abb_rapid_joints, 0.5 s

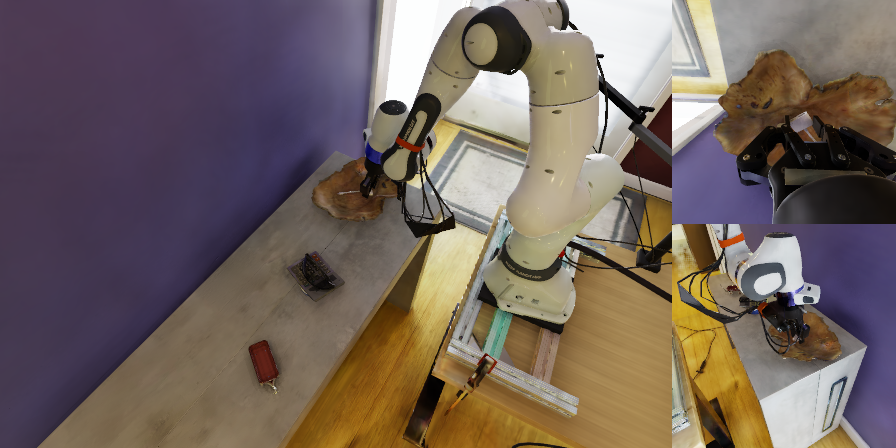R joints -32 29 9 -139 -19 176 -2, 478 -157 46, 14 -1 -99, 4 100 0, 45. Camera 135 698 1032, 30 -54 -79, -88 -48 0
MoveAbsJ [-32.1,29.0,9.3,-139.3,-19.4,176.0,-2.0], vmax, fine, tool0;
g_MoveTo 44.6;

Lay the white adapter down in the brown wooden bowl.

MoveAbsJ [-31.6,31.1,8.7,-137.5,-20.7,176.3,-0.9], vmax, fine, tool0;
g_MoveTo 4.5;
